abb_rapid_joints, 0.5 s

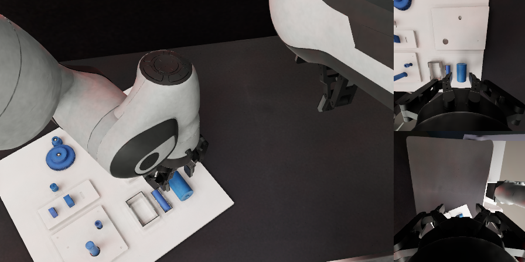R joints 0 -40 0 -152 -1 113 44, 339 -252 316, 2 -1 -100, -100 -3 -2, 85. L joints 12 14 -47 -147 22 153 -124, 343 -32 65, -1 1 -100, 40 -91 -1, 46. Camera 1 -6 797, 51 -10 -85, -20 -98 0
T_ROB_R: MoveAbsJ [0.4,-40.5,-0.1,-152.3,-0.9,113.3,43.9], vmax, fine, tool0;
T_ROB_R: g_MoveTo 84.9;
T_ROB_L: MoveAbsJ [11.7,13.7,-47.4,-146.6,22.5,153.4,-124.2], vmax, fine, tool0;
T_ROB_L: g_MoveTo 45.9;

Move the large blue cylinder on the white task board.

T_ROB_R: g_MoveTo 85.0;
T_ROB_L: MoveAbsJ [7.1,18.7,-41.2,-145.7,29.6,156.5,-130.3], vmax, fine, tool0;
T_ROB_L: g_MoveTo 46.0;
